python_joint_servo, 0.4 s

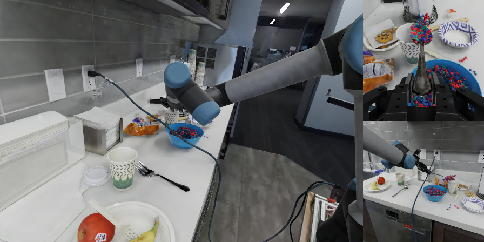R joints -177 -70 101 -154 -133 47, 663 5 188, 43 -66 -62, -83 -55 1, 22. Camera 204 652 460, 51 -77 -38, -81 -58 10
arm.servo_j([-3.083, -1.216, 1.769, -2.687, -2.320, 0.817])
arm.gripper.move(0.022)

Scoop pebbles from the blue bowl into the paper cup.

arm.servo_j([-3.106, -1.203, 1.720, -2.649, -2.285, 0.807])
arm.gripper.move(0.000)
